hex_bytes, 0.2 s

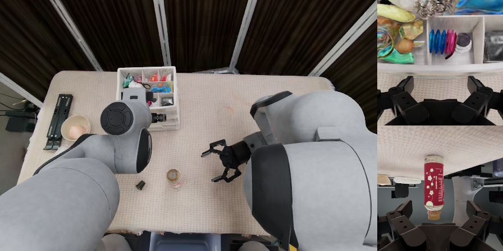R 59 730 129, -90 25 -36, 37 0 -93, 85. L -162 685 305, -2 91 41, 100 1 2, 85. Camera 847, -1 93 37, 100 1 0

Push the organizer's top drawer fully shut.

8008008008008008000007DF7FB7E8800800800000
